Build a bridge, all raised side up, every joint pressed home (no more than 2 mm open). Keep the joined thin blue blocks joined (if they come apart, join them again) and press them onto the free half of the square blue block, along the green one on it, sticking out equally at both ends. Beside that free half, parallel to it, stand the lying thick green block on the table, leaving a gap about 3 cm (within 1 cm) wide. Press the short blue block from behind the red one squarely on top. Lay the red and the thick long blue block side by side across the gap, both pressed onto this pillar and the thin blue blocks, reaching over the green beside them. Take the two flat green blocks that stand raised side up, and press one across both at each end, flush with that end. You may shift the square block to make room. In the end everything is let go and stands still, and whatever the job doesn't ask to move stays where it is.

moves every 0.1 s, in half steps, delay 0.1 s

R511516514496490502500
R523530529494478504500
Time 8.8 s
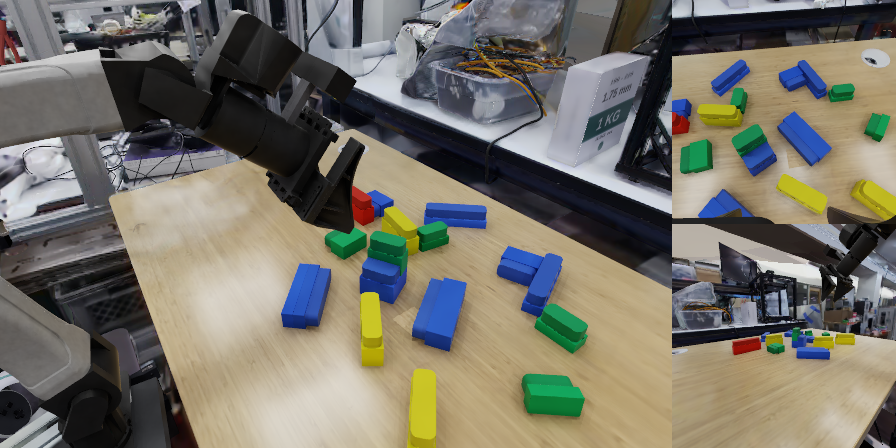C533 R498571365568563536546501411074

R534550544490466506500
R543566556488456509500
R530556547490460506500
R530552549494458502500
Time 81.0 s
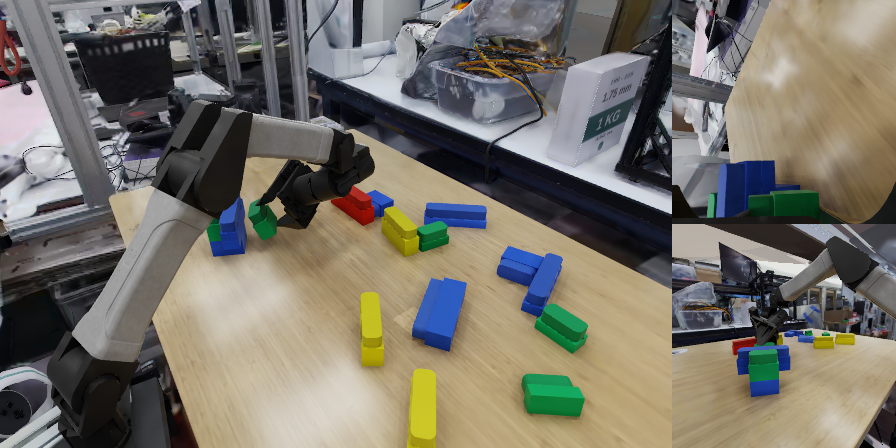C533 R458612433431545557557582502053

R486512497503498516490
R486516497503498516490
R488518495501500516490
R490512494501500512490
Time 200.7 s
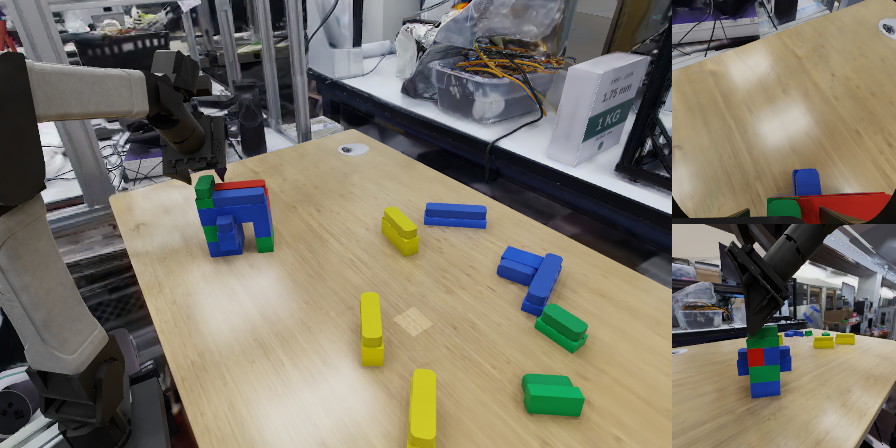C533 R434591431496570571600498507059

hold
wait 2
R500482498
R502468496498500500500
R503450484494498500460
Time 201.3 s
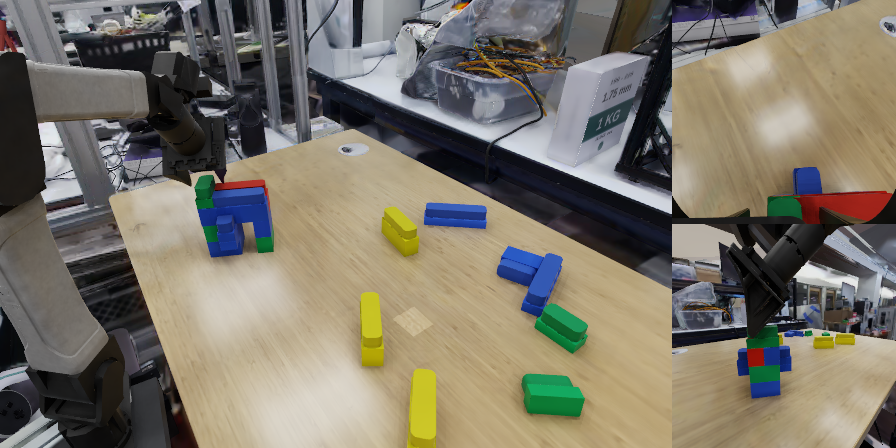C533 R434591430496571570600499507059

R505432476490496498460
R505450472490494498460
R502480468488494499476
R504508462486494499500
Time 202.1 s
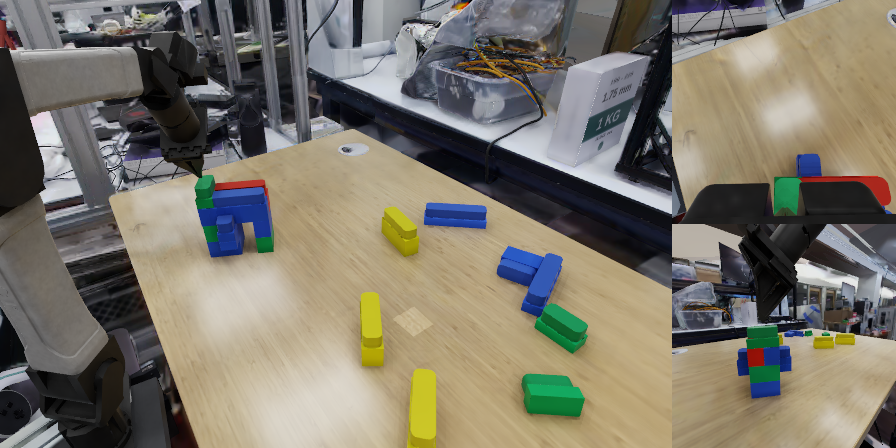C533 R434585426493575565599500510000

R507502480496496498500
R505498484
R507496488
R507496488
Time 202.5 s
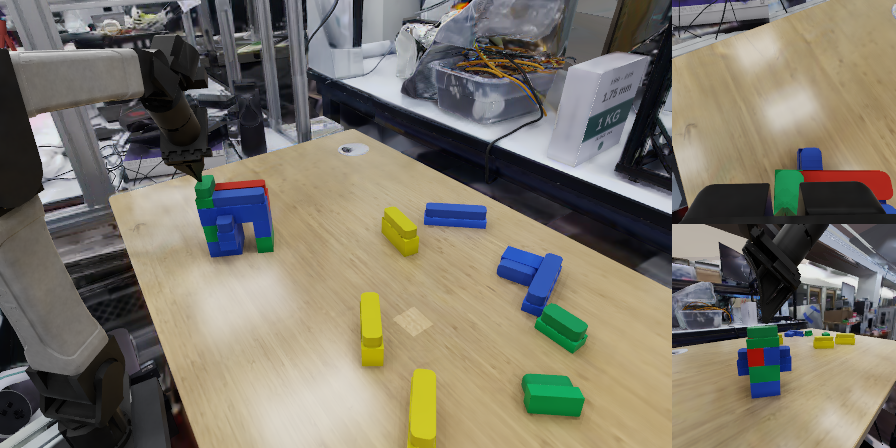C533 R433586425492576565599500511000

R507496488
R507496488
R506496490
R502498494
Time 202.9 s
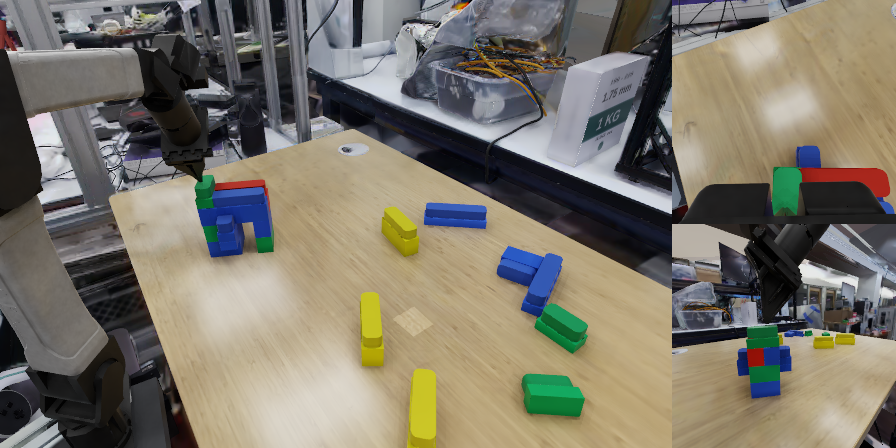C533 R434586424492576564599500512000

R500500496
hold
R500504500
R500510500
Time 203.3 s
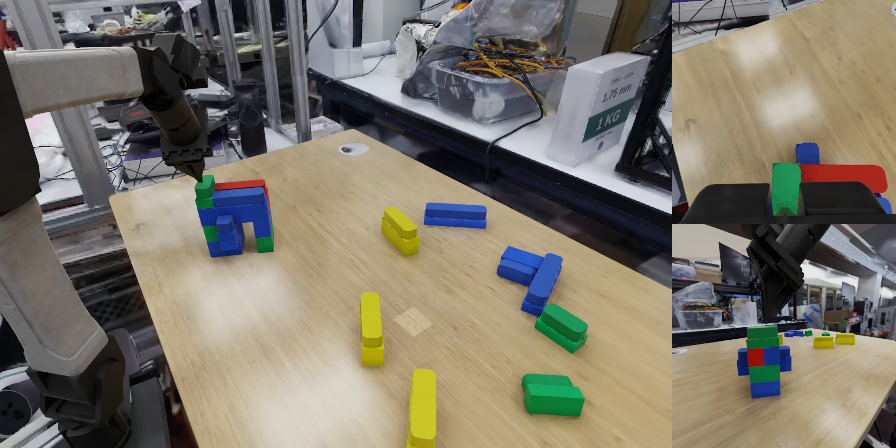C533 R434586423492577564599500512000

R500514502
R500514504
R502510508
R502508510506502498500
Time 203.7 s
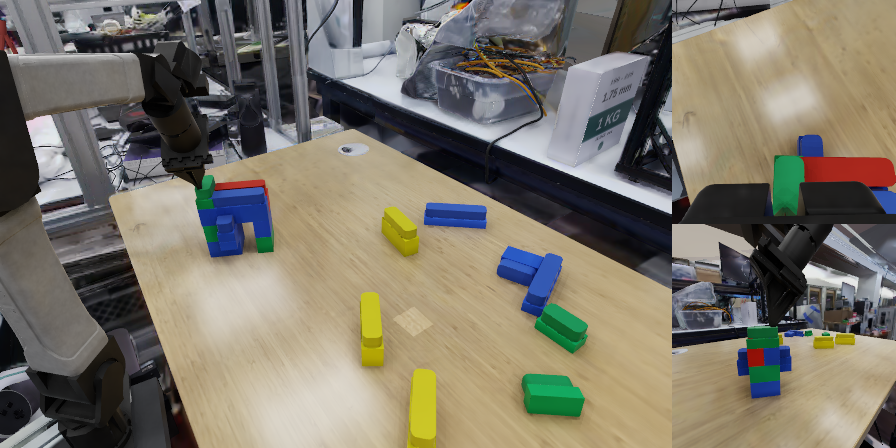C533 R434589421492578562599500512000

R502508510
R502512508
R502516508
R502516508
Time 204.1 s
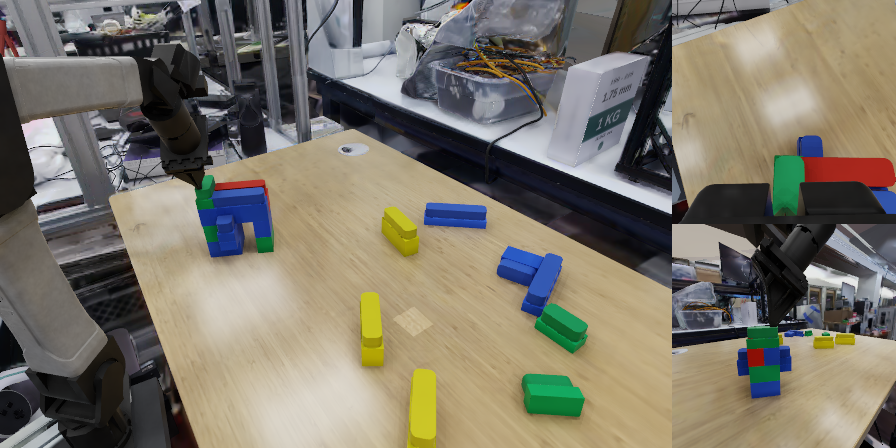C533 R434589421492577564599500512000

R502516508
R502516508
R502516506
R502516504
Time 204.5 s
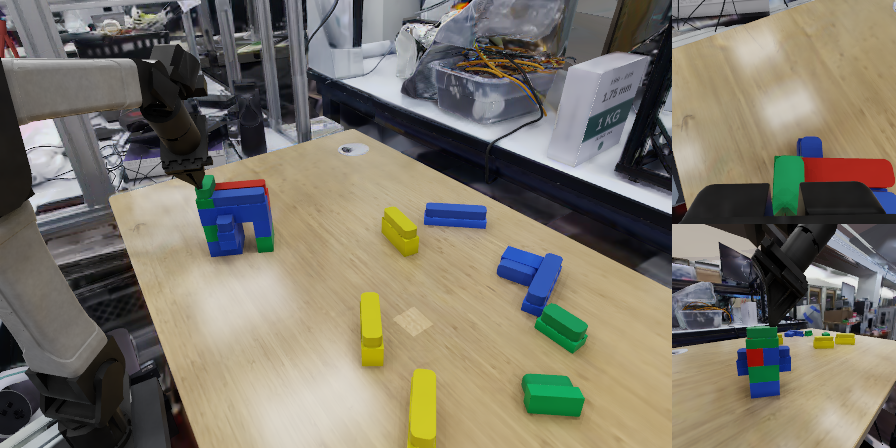C533 R434589422493576565599499512000

R502516502
R500516500
R500514498
R500514498494502500500
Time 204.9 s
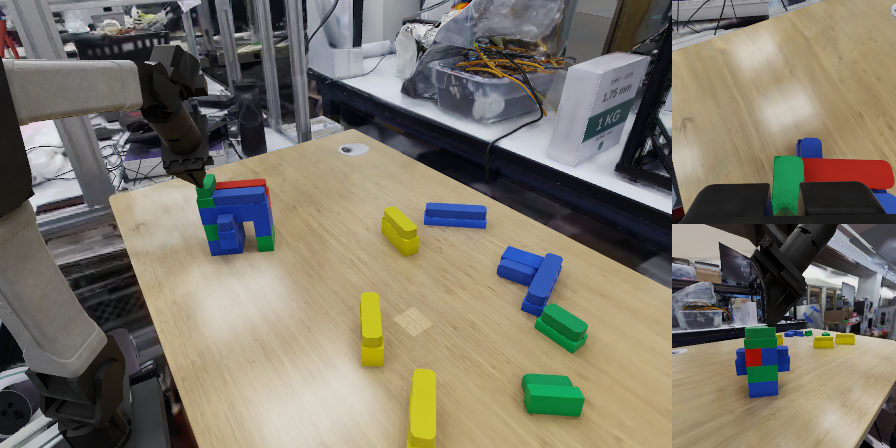C533 R434589422493575566599499512000

R500504498498500500500
R500496500
R500484500
R500472500
R524474507502506500500
R549476514504510500500
R575478518508516500500
R595480523508522500500
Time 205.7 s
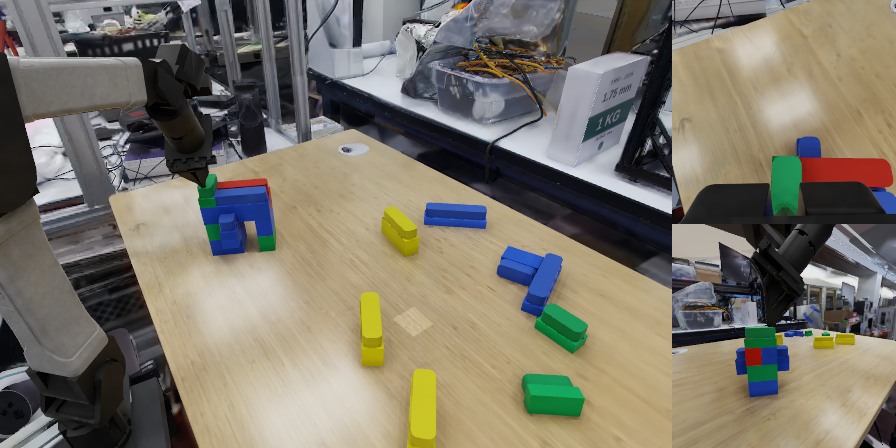C533 R438589423494576565600501509000

R595482523510522498500
R597484523510520496500
R595482521510518496500
R597468527516518493500
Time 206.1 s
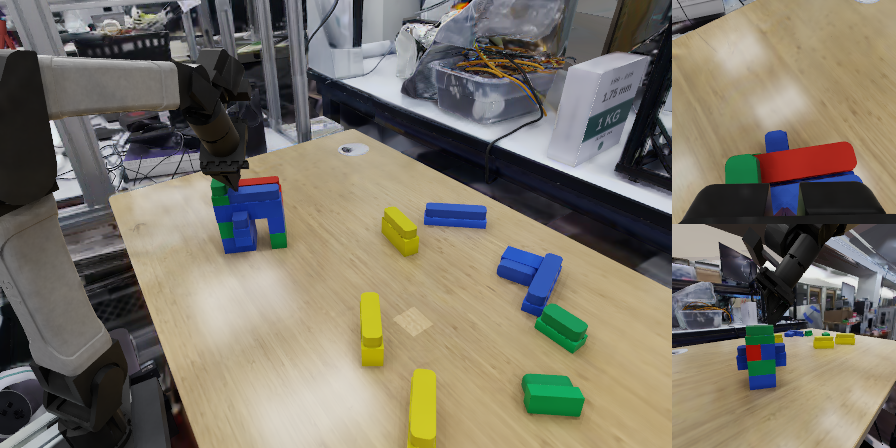C533 R453593423501578563600502495000

R574454531520512493500
R573452529522510491500
R579456524520510491500
R593462522520514493500
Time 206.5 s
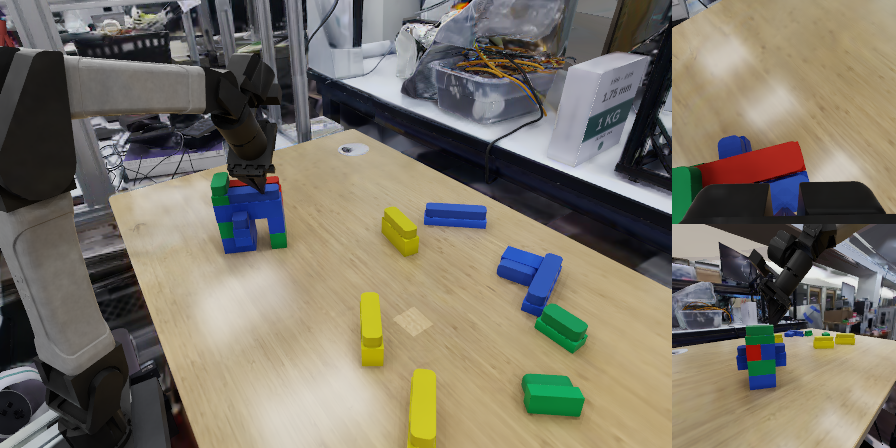C533 R463594424507576564599502487000

R577460522518510493500
R575460518518508493500
R575458516520508491500
R589460514520510491500
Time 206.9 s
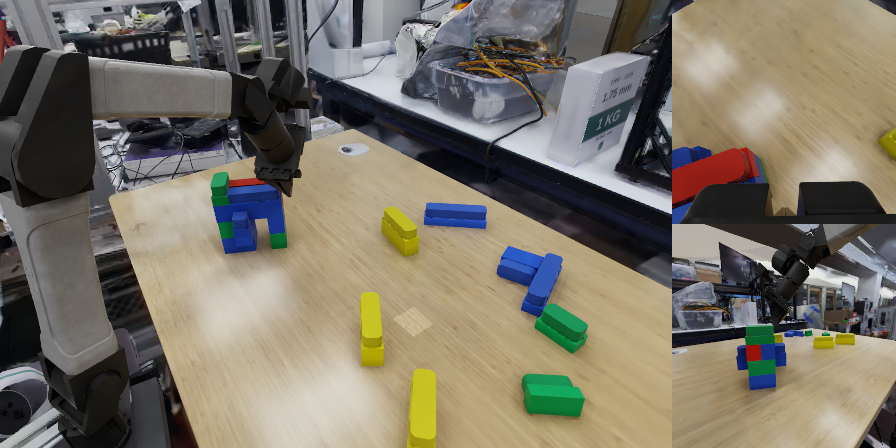C533 R475595423513576564597502478000

R575460514518508491500
R579460512518508491514
R578460508517508489509
R590460504519510489508
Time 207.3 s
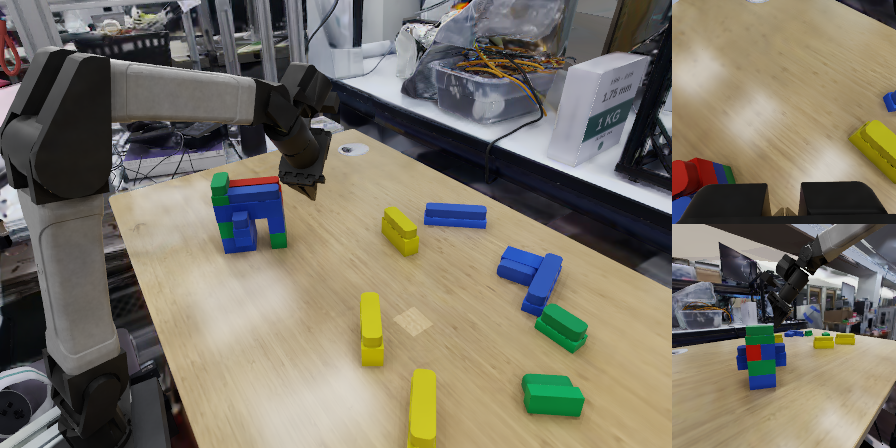C533 R488597421519574564595502469014

R576460506517508489495
R578460502517508489524
R578460502517508489521
R590462496517508489510
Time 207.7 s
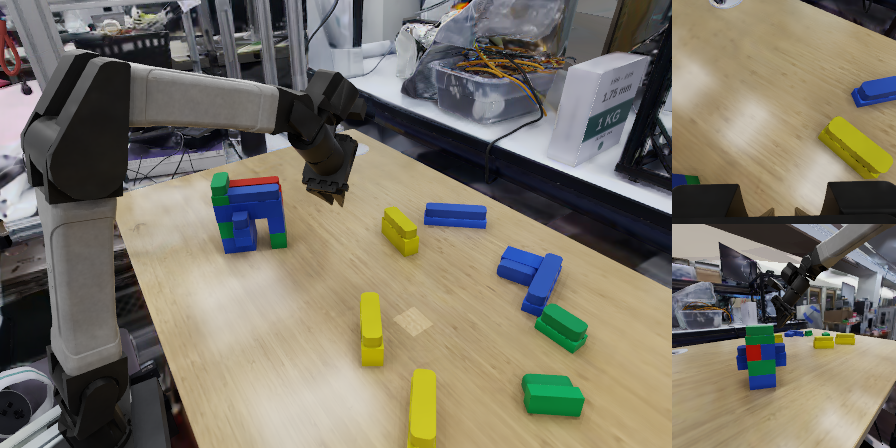C533 R497598418525573564593502462023

R578460498515506487500
R580462494515508487519
R578462492515508487521
R588462488515508487510
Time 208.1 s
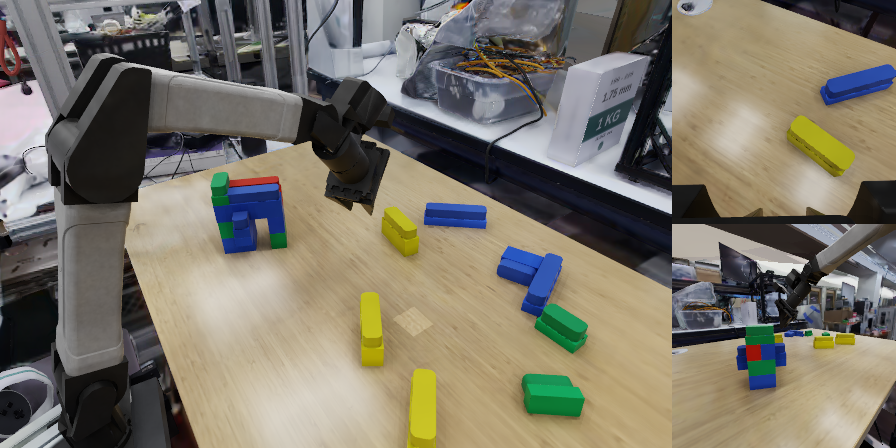C533 R509600413530572563589502455049

R576460492513506487500
R577462484513508485519
R577462482513508485520
R585464476513508485510
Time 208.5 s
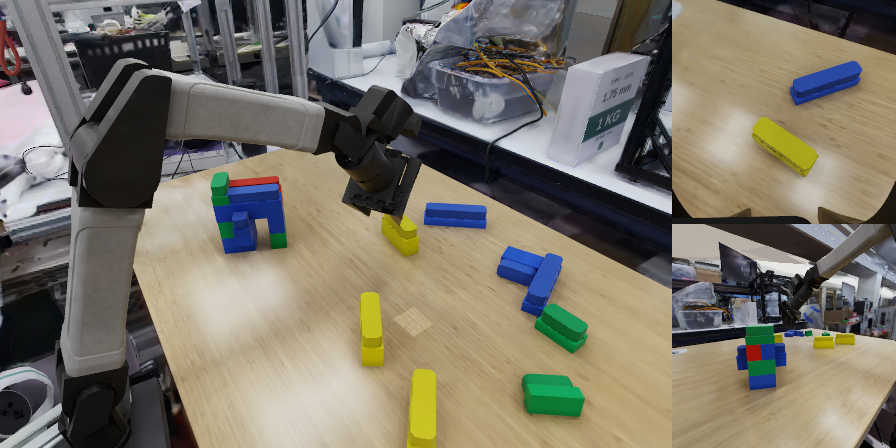C533 R518601408535570562586502449063

R573464484513506487500
R575464478513506485507
R573464476513506485507
R583464470513508485505
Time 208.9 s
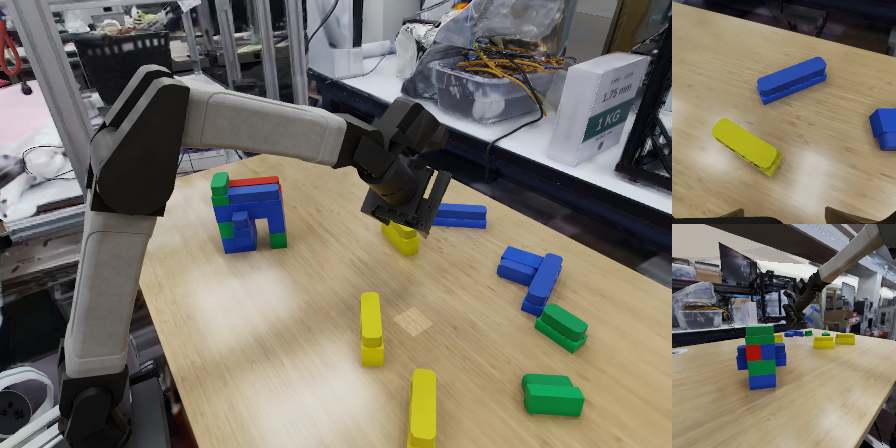C533 R528604402540569560582502443072

R573462478511506485500
R573464472511506483500
R573464470511506483500
R578466462511508483500
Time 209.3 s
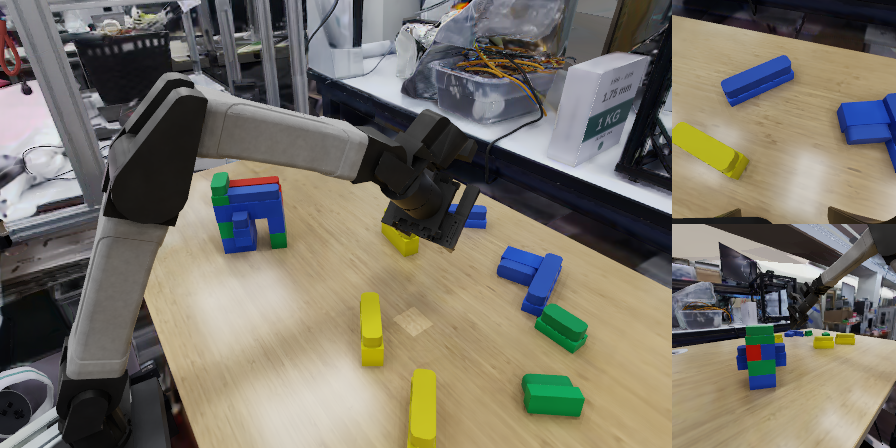C533 R537606394545568558577503437074

R569464471509506484500
R570464465509508484500
R570464463509506484500
R578466454509508482500
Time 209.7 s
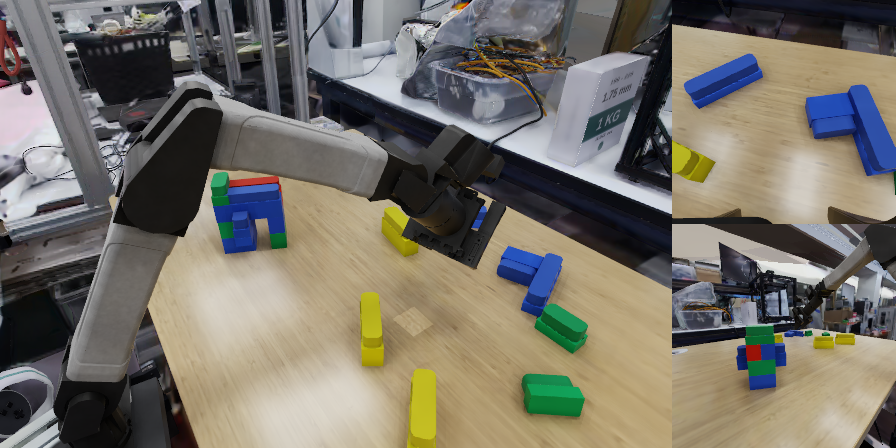C533 R545608386550567555573503431074

R566464465509506484500
R564466457507506484500
R564466457507506484500
R572466451509506482500
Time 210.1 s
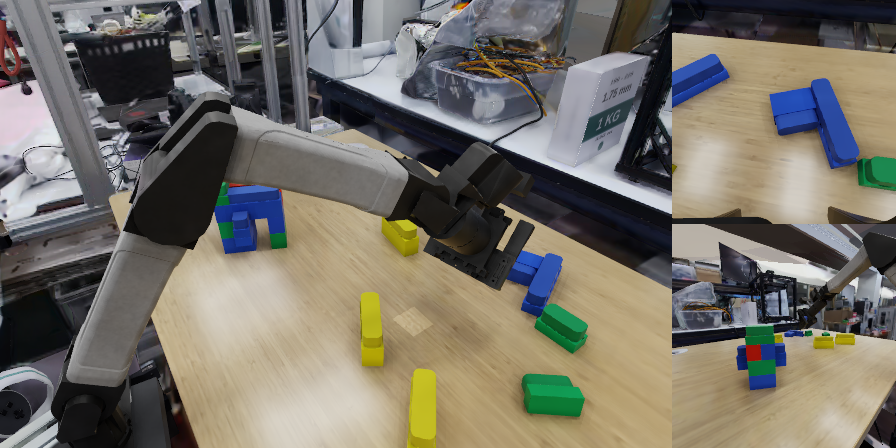C533 R552610378554566552568502427074

R562464461507506484500
R562466453507506484500
R562466451507506482500
R564468447507506482500
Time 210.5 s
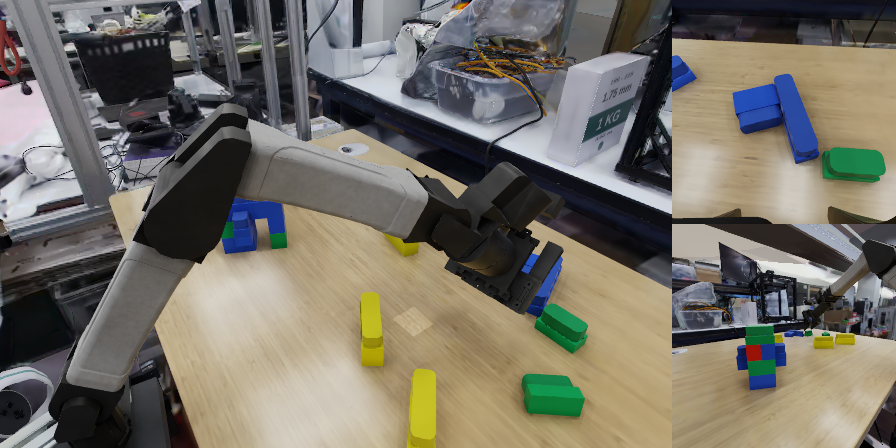C533 R558612369558565549563503423074

R558466455505504482500
R558470465505504482500
R557470483505502482500
R556470491505500484500
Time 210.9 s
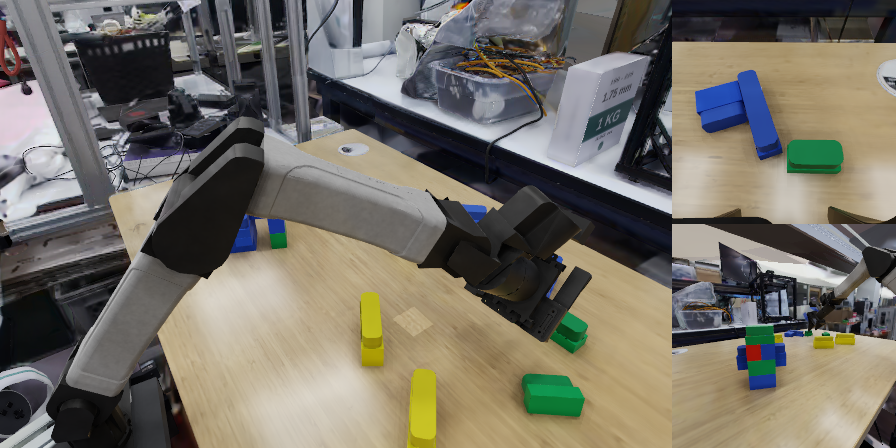C533 R564614360562563546559502419074

R552470496505498484500
R546468492503500486500
R542466490503500486500
R540464492503500486500
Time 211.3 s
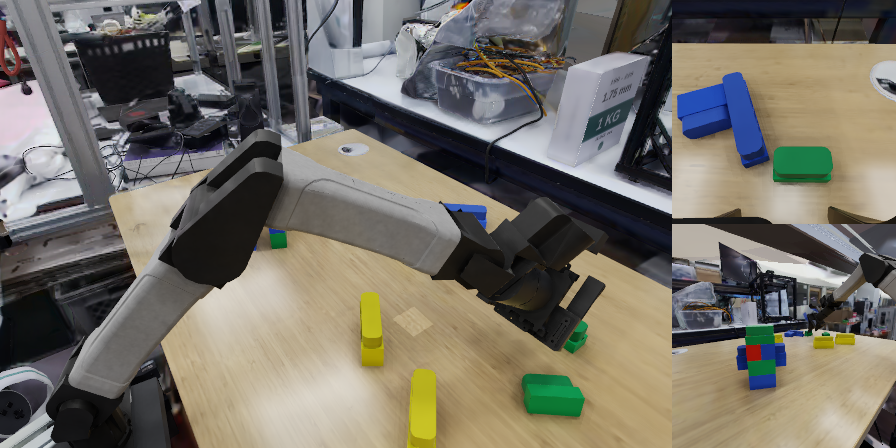C533 R568617358563563546557502418074

R538464492503500486500
R538466492503500486500
R538466492503500486500
R536464494503500486500
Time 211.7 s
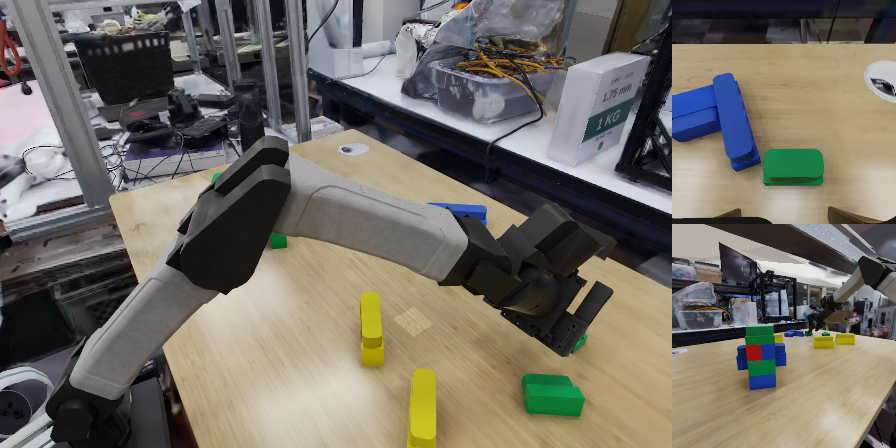C533 R570618357564562545557502418074

R532460496503500486500
R528458499503498486500
R528456501503498486500
R528456501503498486500
R528456501503498486500
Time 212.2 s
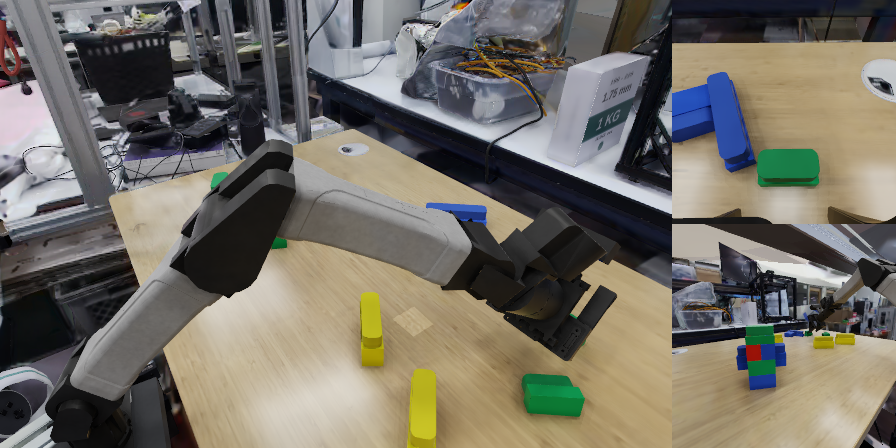C533 R571618357564562545556501417074

R522462501503498488500
R514476501504498492500
R504490502
hold
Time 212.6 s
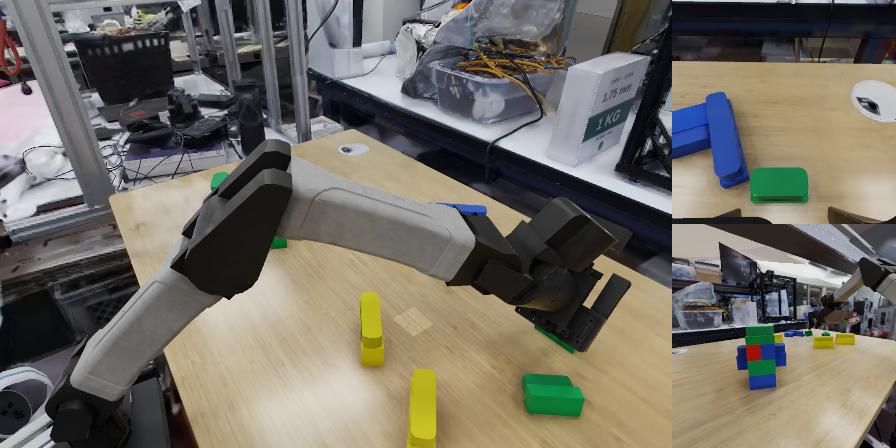C533 R574613356568558546557499418074

hold
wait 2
R502502504
R506508506
R508512508498502500500
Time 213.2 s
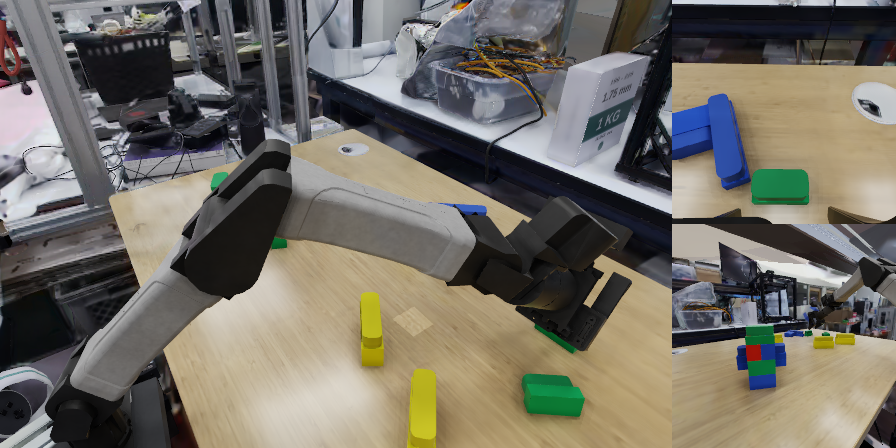C533 R575612357568557547557499418074

R506518508
R506522510
R508522508
R512520507
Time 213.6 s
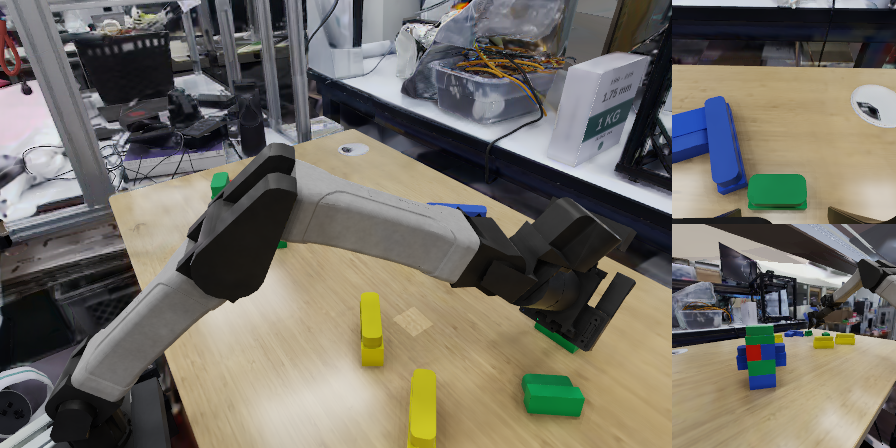C533 R576614357568556547557499418074

R510520510
R509520512
R507524514
R505524516498504504500
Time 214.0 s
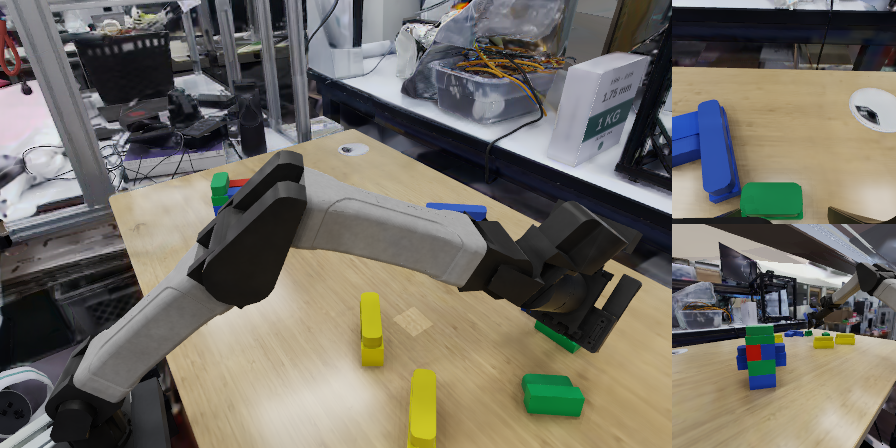C533 R579614357569556547557499418074

R505526518498504506500
R505526518498504506500
R505524518498502506500
R503526514498502506500
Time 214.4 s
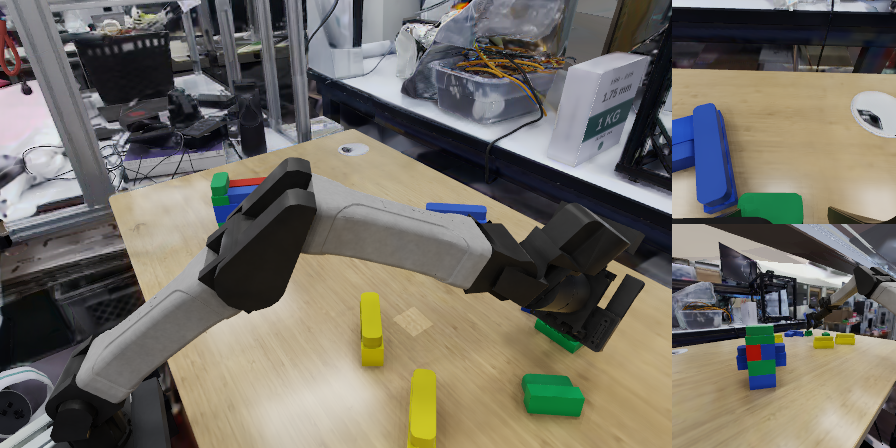C533 R581616359569555547557498418074

R499528514498504508500
R497530514498504508500
R493528512498504508500
R491524512498502508500
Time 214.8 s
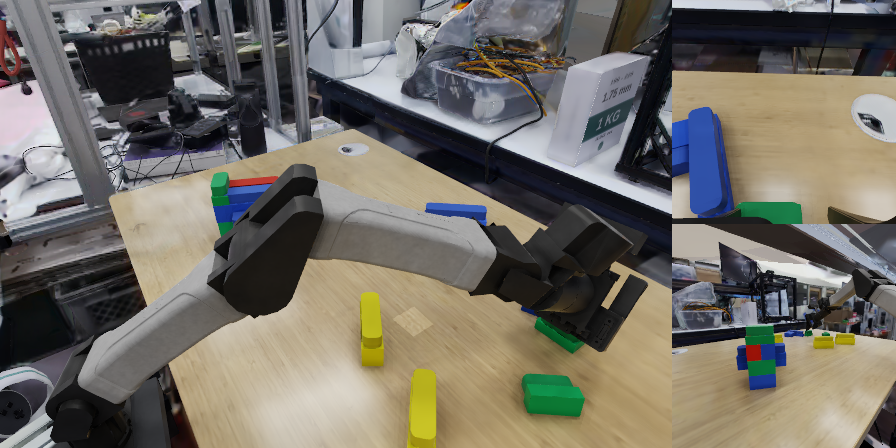C533 R583617359570554547557498418074

R490520510498502508500
R492520508498502508500
R490522510498502508500
R488522509498502508500
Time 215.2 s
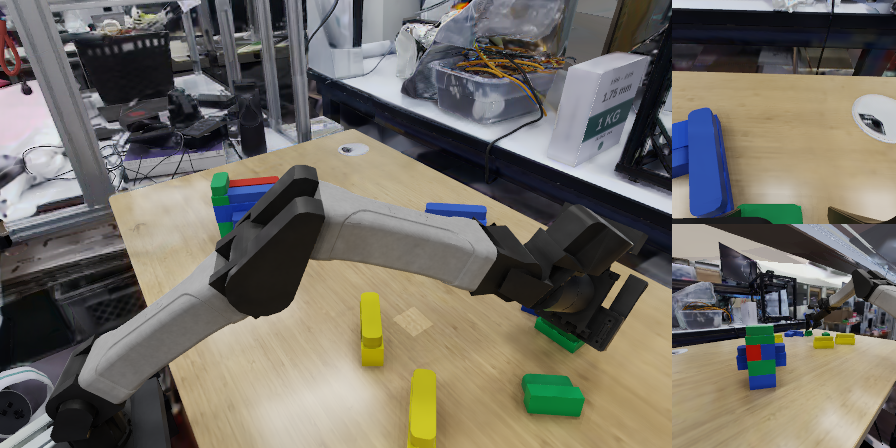C533 R583617360570554547557498418074

R488522509498502508500
R490520504498502508500
R490520504498502506500
R490520502498502506500
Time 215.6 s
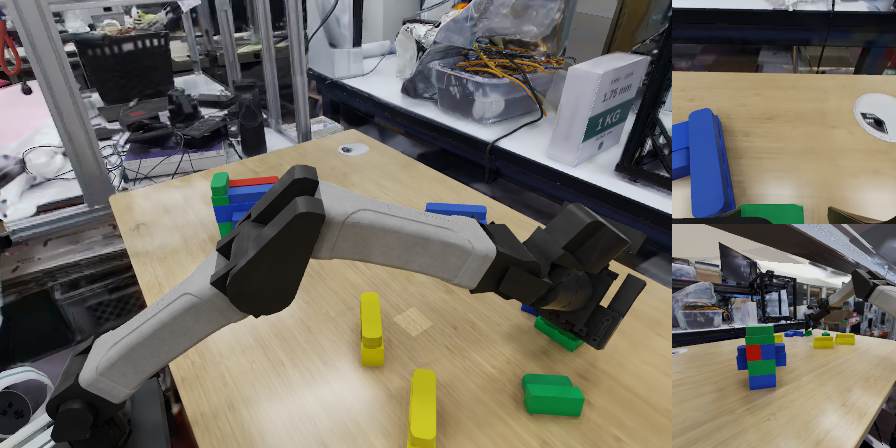C533 R583617361570555546556499417074

R492518500498500506500
R492518500498500506500
R492518500
R492516500
R492516498
R492516500
R492516500
R490502496498500502500
R490490492500500500500
R477486485
R469482479500500502500
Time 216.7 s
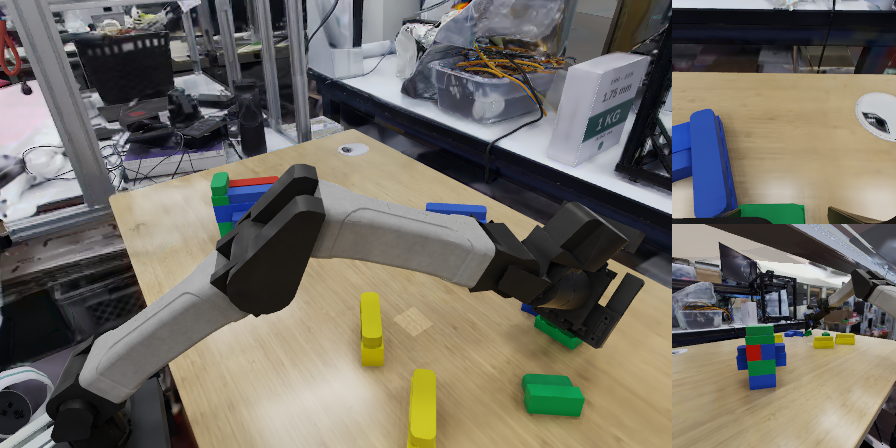C533 R583617361570555546556499417074

R463480476
R473480477
R477478475498500502500
R481476473
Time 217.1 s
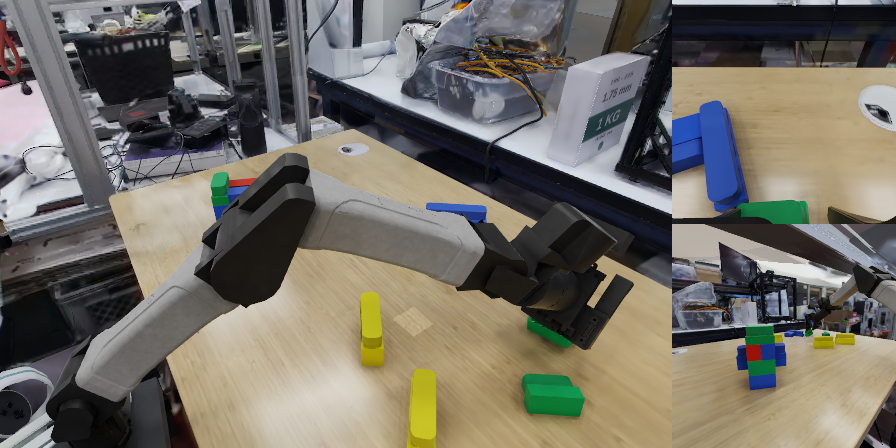C533 R579617361569556546556500417074

R478474469
R476470469
R478468469
R486462467496502496500
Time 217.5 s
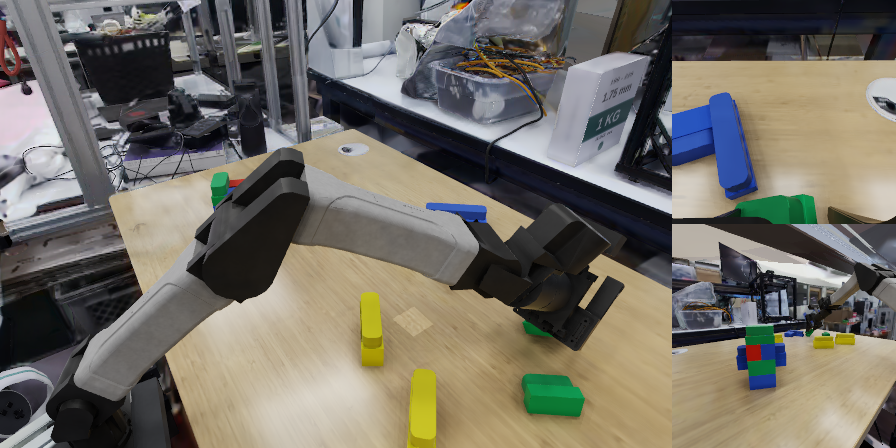C533 R573621360564560547557503418074

R503442470497502488500
R525412475501502478500
R535404476503502472500
R537402478503502472500
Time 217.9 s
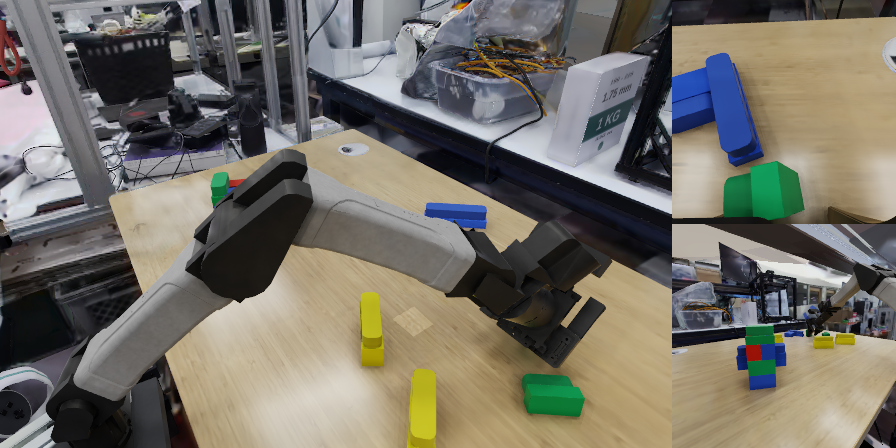C533 R569625359559566546557506418074

R537402478503502470500
R537402478503502470500
R535404480503502472500
R531414488503500474500
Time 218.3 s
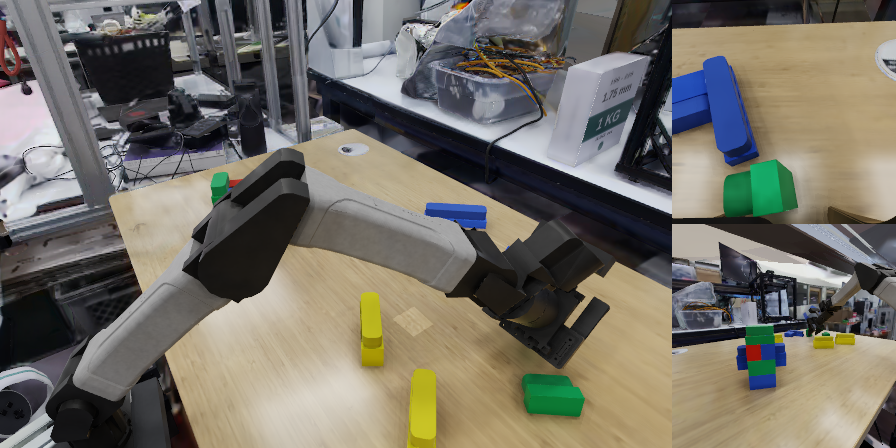C533 R571621357563564545556503417074

R524440501503500480500
R512474507504498490500
R502502510
R494518508
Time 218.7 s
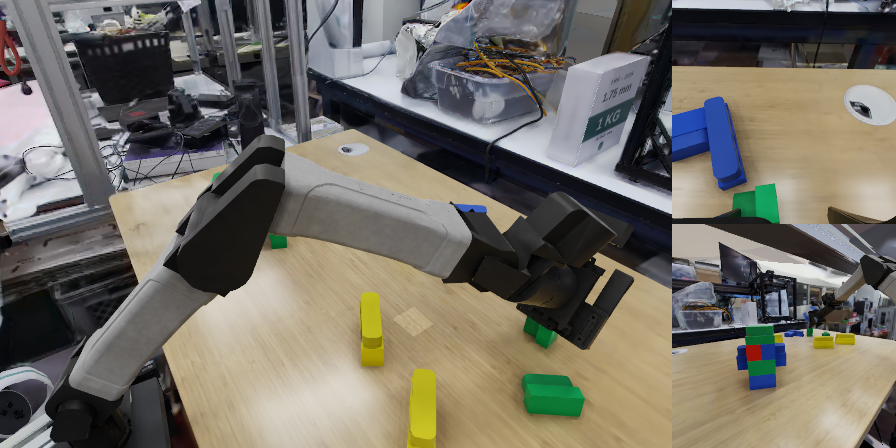C533 R575611355570556545555498417074

R494518508500498506500
R494518506500498506500
R494518502
R496518500
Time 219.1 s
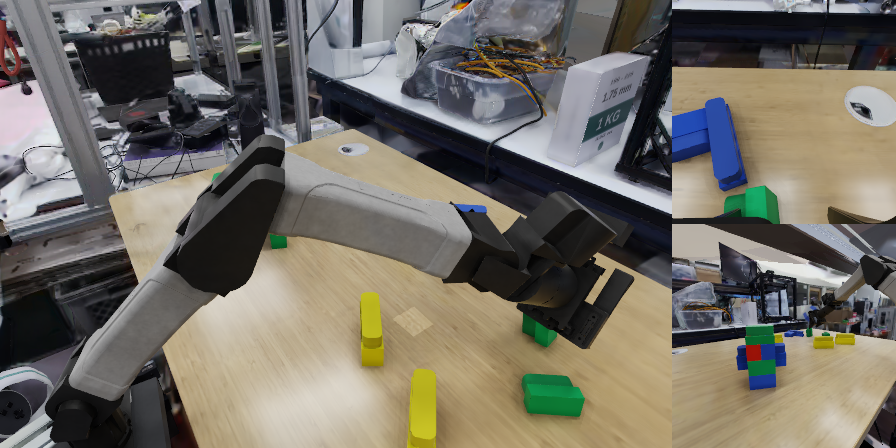C533 R575611356569556545556498417074

R496518500
R496516500
R498516500
R500512500
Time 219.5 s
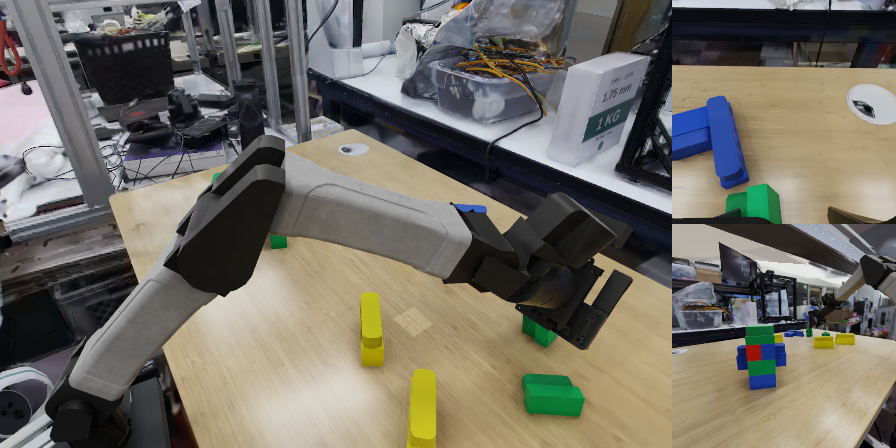C533 R574612356568557546556499417074

R500508500
R500508498
R500508498
R500508498
